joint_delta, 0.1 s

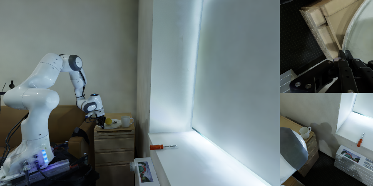R joints 31 39 -6 -123 35 179 62, 576 206 -10, 28 9 -96, 91 30 30, 7. Camera -217 -832 496, 79 60 -14, 60 -80 0

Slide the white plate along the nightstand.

R505484496493503494502493
